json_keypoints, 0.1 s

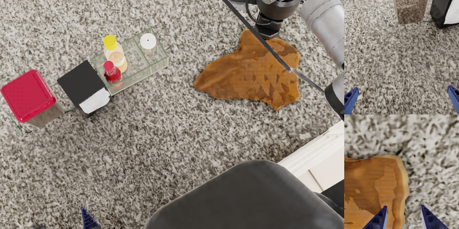R 407 -402 45, 3 2 -100, 66 -75 1, 39. L 238 223 145, 80 -11 -60, -14 -99 0, 103. Camera 148 7 1146, 16 -9 -98, -49 -87 0
{"right": {"points": [403.7, -403.9, 165.0, 387.6, -379.9, 44.9, 426.5, -423.9, 45.3]}, "left": {"points": [142.3, 236.6, 216.9, 228.9, 162.1, 145.1, 246.5, 284.3, 145.7]}}

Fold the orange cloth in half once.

{"right": {"points": [408.3, -403.6, 160.9, 388.8, -381.7, 40.9, 427.9, -425.1, 40.9]}}
